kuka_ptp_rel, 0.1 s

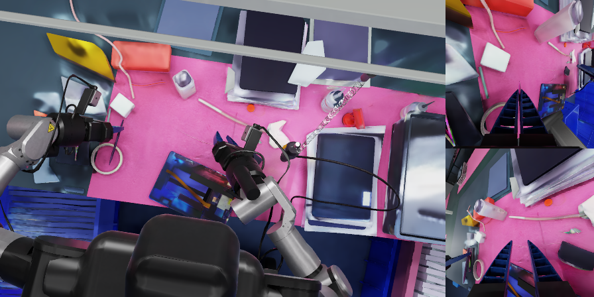R joints -5 -26 36 -118 -9 54 -28, 365 -39 91, 60 38 -70, -11 -83 -54, 33. L joints -11 65 -27 -92 -83 -49 -87, 347 260 76, 24 -55 -80, -9 -83 55, 4. Camera 152 -68 1417, 14 2 -99, 15 -99 0

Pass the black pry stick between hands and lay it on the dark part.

R: PTP_REL {A1 -0.58, A2 0.09, A3 0.09, A4 0.50, A5 0.46, A6 0.43, A7 -0.25}
R: GRIP(33.0)
L: PTP_REL {A1 0.33, A2 0.03, A3 0.50, A4 1.09, A5 0.94, A6 -0.37, A7 1.52}
L: GRIP(0.0)
